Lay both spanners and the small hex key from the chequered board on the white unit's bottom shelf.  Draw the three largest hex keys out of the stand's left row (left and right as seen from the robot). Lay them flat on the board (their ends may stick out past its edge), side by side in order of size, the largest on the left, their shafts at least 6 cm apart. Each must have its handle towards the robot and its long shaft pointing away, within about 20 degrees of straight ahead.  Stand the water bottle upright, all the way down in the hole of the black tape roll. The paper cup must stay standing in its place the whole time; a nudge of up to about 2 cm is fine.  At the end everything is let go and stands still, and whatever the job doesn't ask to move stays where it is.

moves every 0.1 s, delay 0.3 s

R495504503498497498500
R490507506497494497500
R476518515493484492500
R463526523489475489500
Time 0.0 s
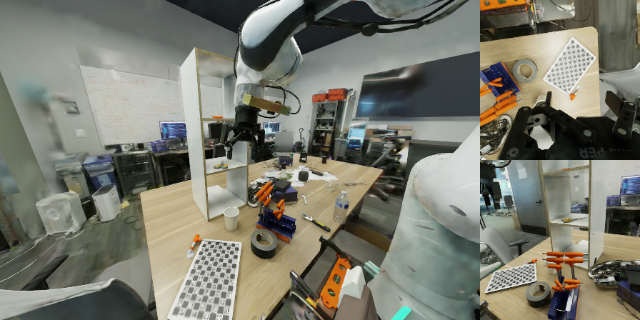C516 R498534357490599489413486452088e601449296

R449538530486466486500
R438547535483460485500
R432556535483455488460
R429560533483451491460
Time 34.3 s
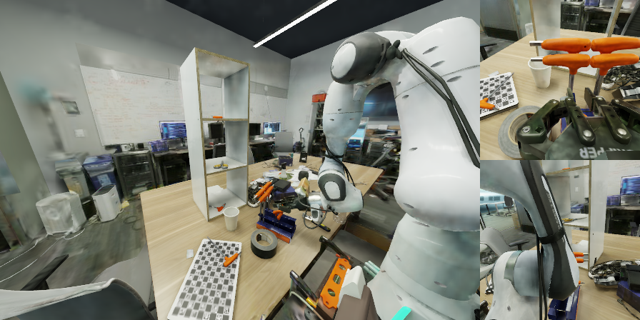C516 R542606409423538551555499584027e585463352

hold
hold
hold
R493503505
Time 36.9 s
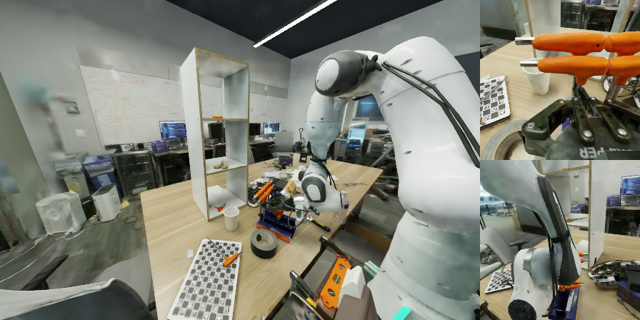C516 R530612417423538551555500584009e577470358

R500497499
R501497500
R500497500
R500497499
R500498499
R500498499
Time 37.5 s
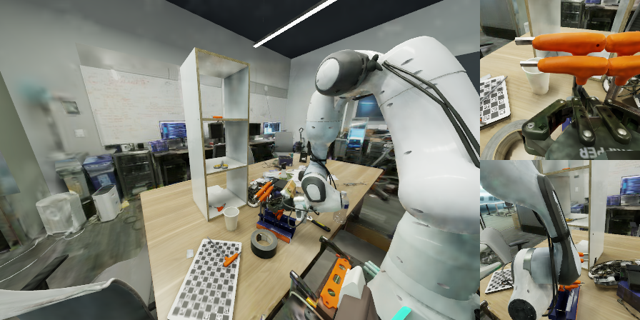C516 R530612417423538551555500584009e577470358

R500498499
R500498499
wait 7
R501494499502500502491
R503488498502500503491
R504475498503500504491
R505464498503500504491
R505453498503500503491
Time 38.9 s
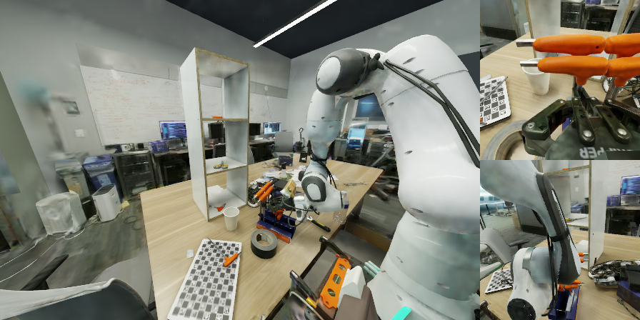C516 R530611417423538551555500584009e578469357

R505447498502500503491
R506445498
R506446498
R506455498
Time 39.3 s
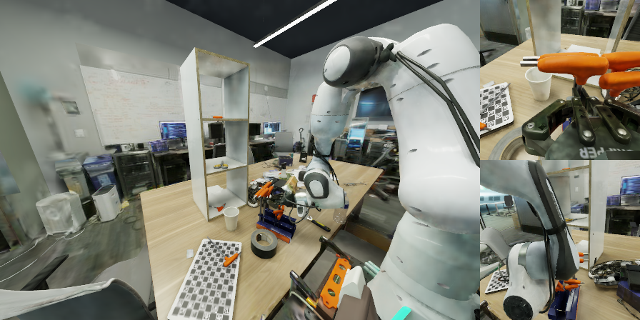C516 R530603416422535551555499584009e580465352

R505465498
R504479498
R504491498
R503498499
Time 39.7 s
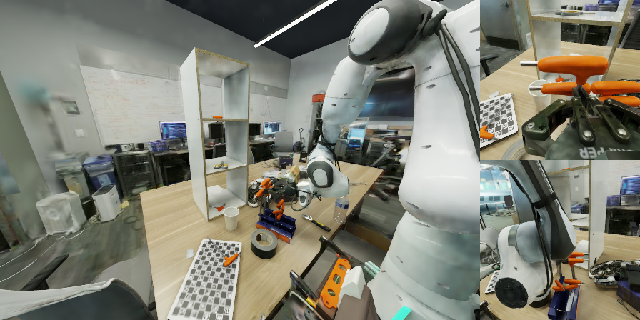C516 R530589416421533552555499584009e586457340

R502502500
R502502501
R502501502
R502501503
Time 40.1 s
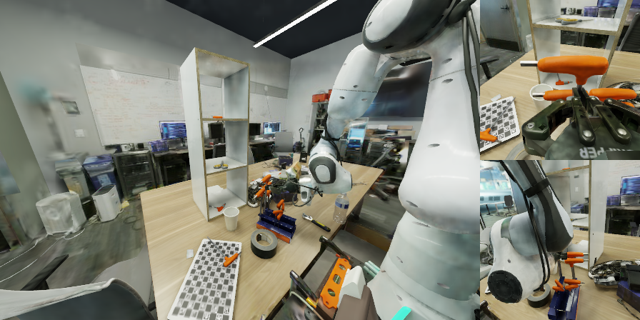C516 R531585415421533552555499584009e588454334

R501500503
R500500503
R499500503
R498500502
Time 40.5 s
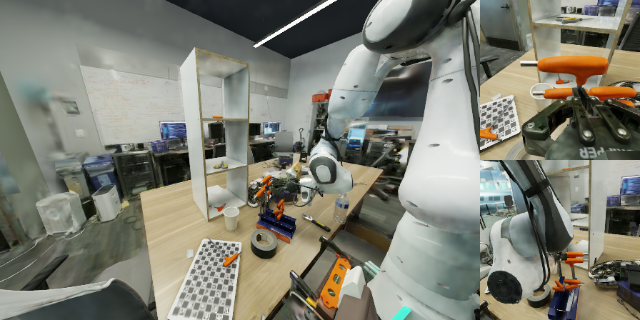C516 R532585415421533552555500584009e588454334

R498500502
hold
hold
hold
hold
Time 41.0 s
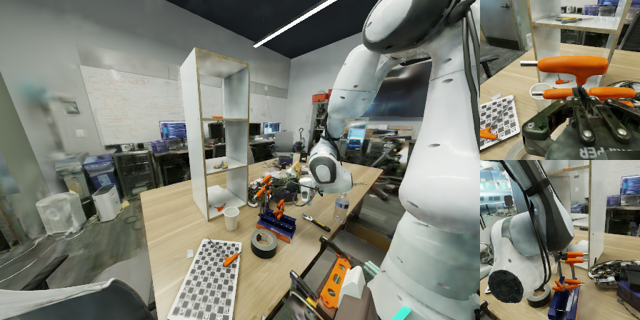C516 R531585415421533552555499584009e588454334

hold
R500495498500499499491
R500489496501498499491
R498491484505491499491
R497494473508486499491
R494503458512479498491
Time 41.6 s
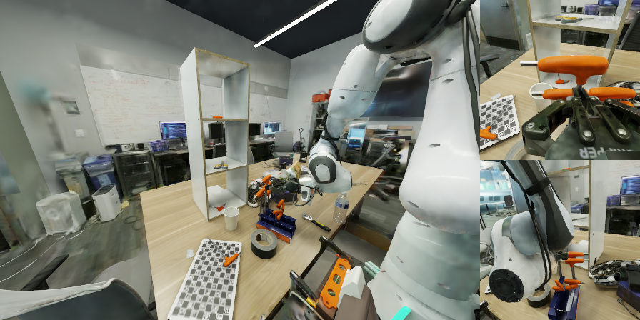C516 R531585415421534551554499584009e588454334

R490509448516474497491
R482514441519469495491
R476519439520466493491
R465521439521463490491
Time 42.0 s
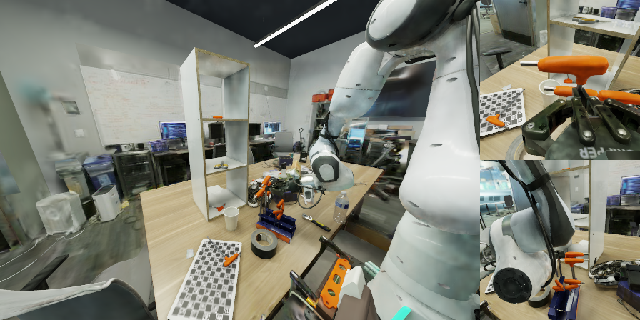C516 R530585408415535540540492591009e589454333

R454522439521461487491
R443522443521461483491
R437522449521462479491
R427520455522462476491
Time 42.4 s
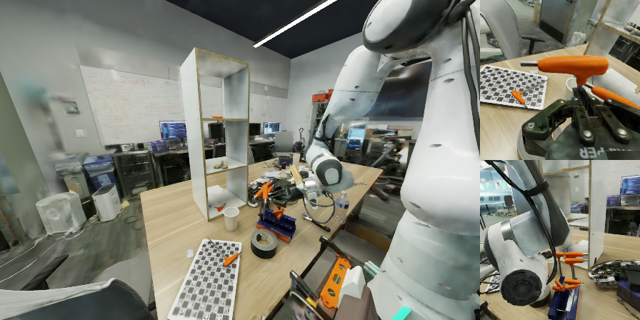C516 R523590391409539516505473596009e587454334

R422518458523462473491
R424520463525462473491
R428525466526463474491
R440533471526464477491
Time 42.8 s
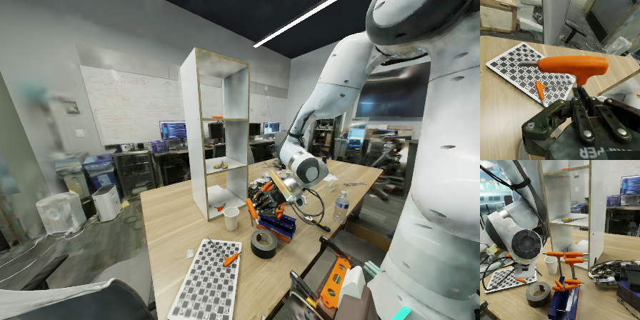C516 R505596376420559491461459582009e580454331

R451542474526465479491
R462551477526464481491
R468555478527462482491
R473558479529460483491
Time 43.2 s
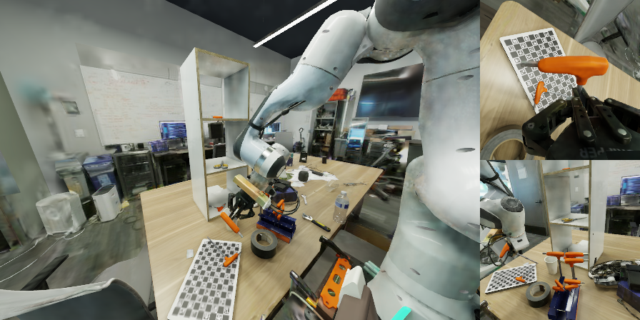C516 R484598365444582486423455545009e569456326

R477559479530459484491
R483559480530459485491
R488559481530459486491
R494556485528463487491
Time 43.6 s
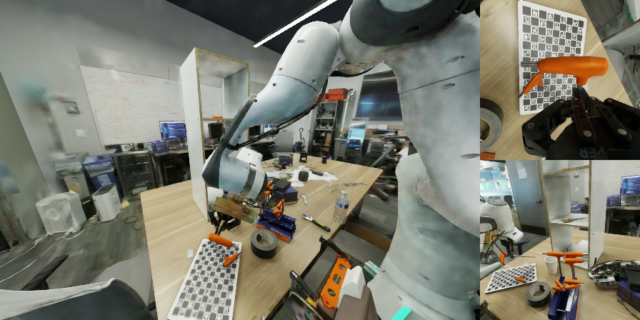C516 R473609359464593496407464498009e555463324

R498552490525466489491
R502551495520473490491
R505551500516477492491
R507548505511483493491
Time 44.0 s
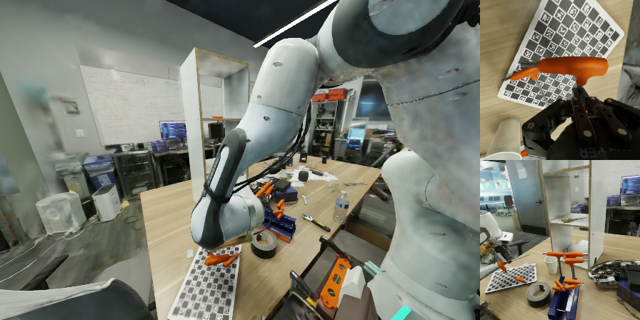C516 R467621352473595513414482453009e541472314

R508546507507488494491
R508540507504492495491
R507536504502494495491
R508531502501495496491
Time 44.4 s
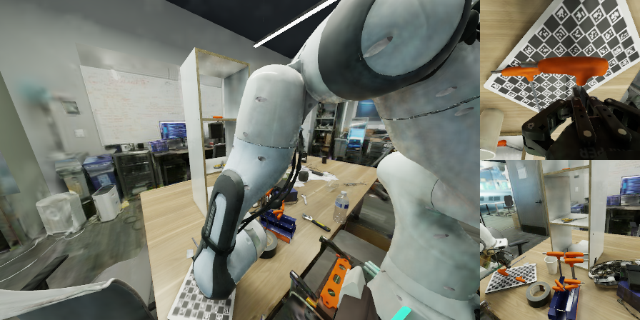C516 R466632350474594524424495435009e532482307

R508528501500496496491
R509525501500496496491
R510522501499496496491
R510519501499497496491
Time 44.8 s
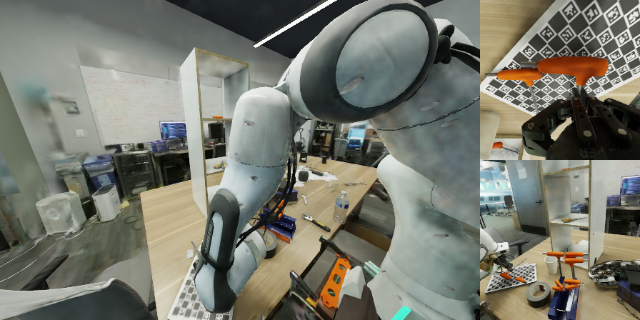C516 R466638351474593526425498433009e528487307

R511517501499497496491
R511516500499497496491
R511516500499496496491
R512516500499496496491
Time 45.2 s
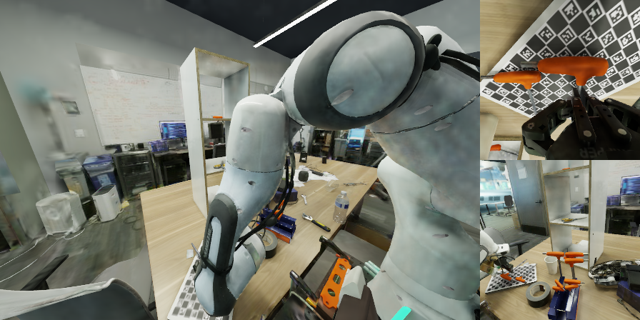C516 R465640352474593526426498433009e527489308

R511514500499497496491
R507510501500498497491
R502505500
R500501498
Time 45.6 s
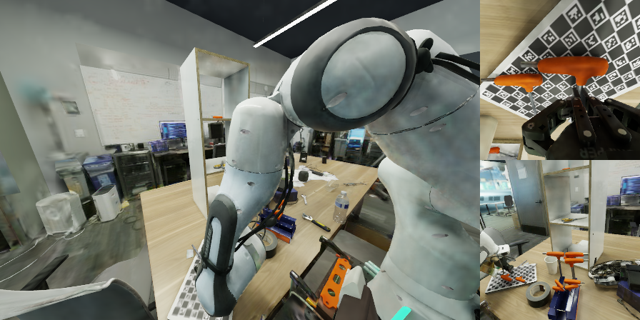C516 R467642351475594525427499432009e526490309

R499499498
R500498498
R501498498
R501499498
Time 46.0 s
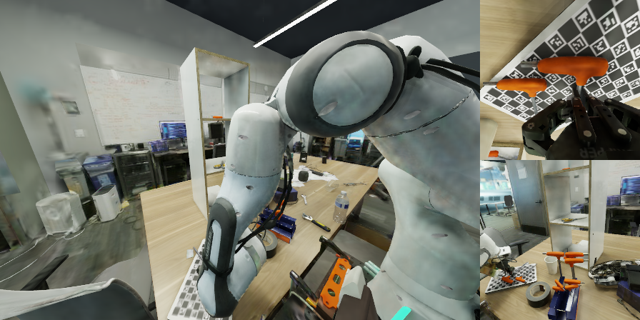C516 R468644352477594525428500431009e525492310

R501499499
R502499499
R502499500
R502499501
R502499501
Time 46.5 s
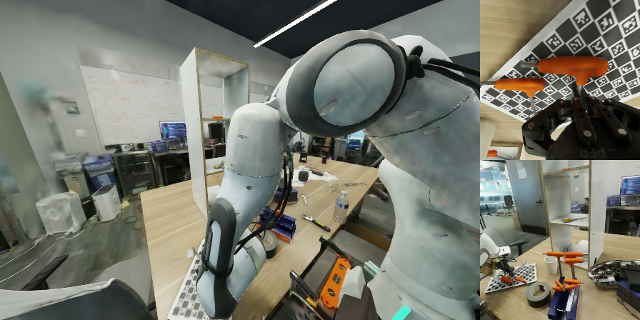C516 R468644351476594525428500431009e525492310

R502499501
hold
hold
hold
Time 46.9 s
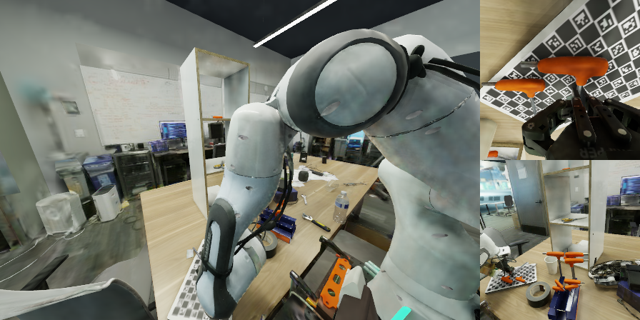C516 R468644351477594525428500431009e525492309

hold
R500499499500500500517
R500499500500500500517
R500499500500500500517
R501499500499500500509
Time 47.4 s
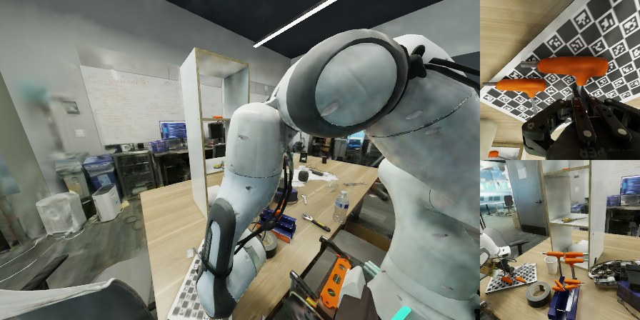C516 R468644352477594525428501431009e525492309

R502492498
R503486496
R508471496498503500500
R514458495496505500500
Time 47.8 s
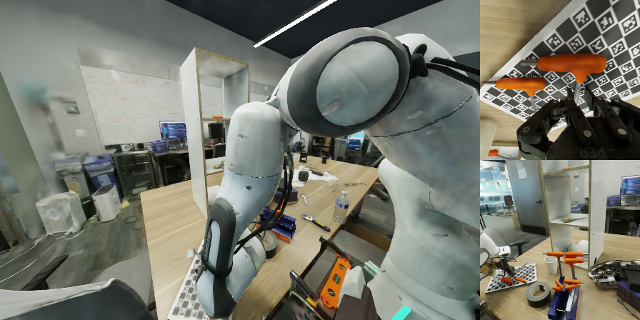C516 R468644352477594525428500431026e526491309

R523454502489514501500
R531454509483521501500
R539455519476531503500
R544456526471538505500
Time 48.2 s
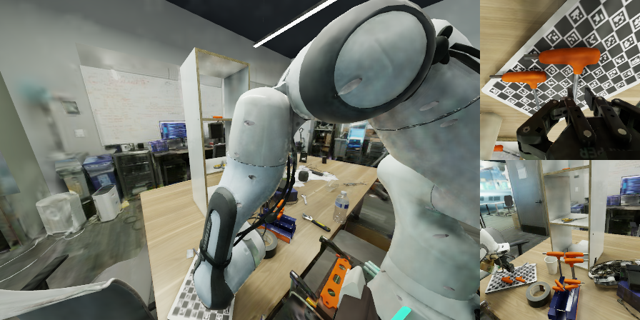C516 R468637352477594524425499434027e529486309

R546458527469541508500
R546459527470543509500
R546463523471542511500
R545467520472541512500
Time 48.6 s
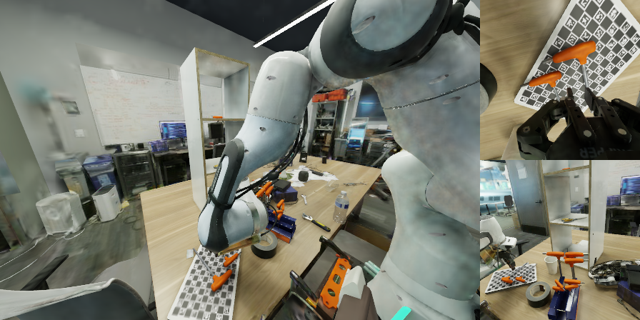C516 R478626357480598508409484462027e542472318

R545473516474541514500
R546477516475541515500
R547482515477542517500
R548486514478542518500
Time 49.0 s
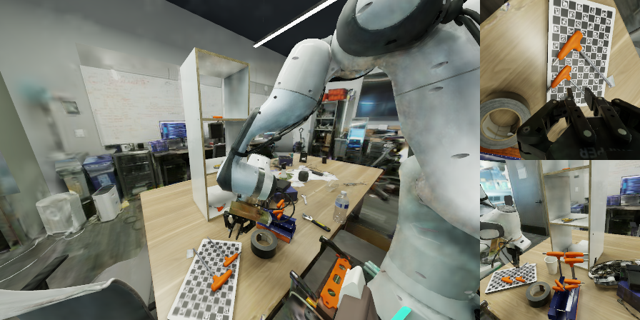C516 R491615366467594489406469513027e558462330

R549491514479542519500
R551494515480543519500
R551497519481544520500
R550498522482544520500
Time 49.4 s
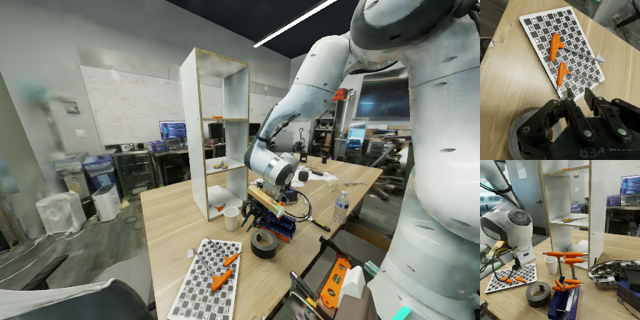C516 R503610371444582486429462560027e570458333

R548499528483544520500
R547500533483544520500
R544502540484545520500
R541505544483545520500
